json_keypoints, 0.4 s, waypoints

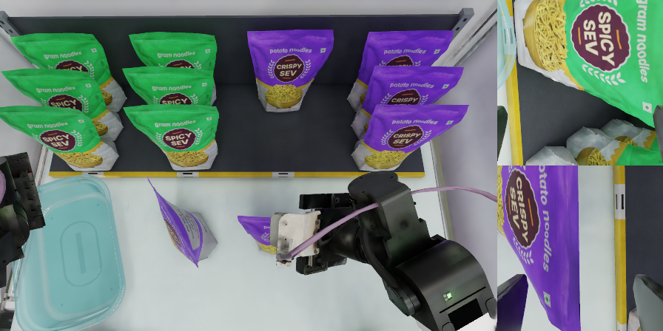R 274 -120 327, 28 59 -75, 94 -3 33, 60. L 338 397 329, 50 61 -61, 77 1 64, 85. Camera 181 -22 902, 32 2 -95, 2 -100 -1
{"right": {"points": [240.8, -191.0, 417.6, 236.3, -118.6, 313.9, 312.2, -120.7, 340.2]}, "left": {"points": [277.4, 323.5, 402.4, 377.9, 397.7, 363.0, 297.4, 396.8, 295.7]}}

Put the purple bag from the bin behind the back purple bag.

{"right": {"points": [285.0, -164.8, 351.0, 247.2, -90.9, 255.4, 327.4, -92.0, 256.6]}, "left": {"points": [277.4, 323.5, 402.4, 378.1, 397.7, 363.2, 297.2, 396.8, 295.5]}}
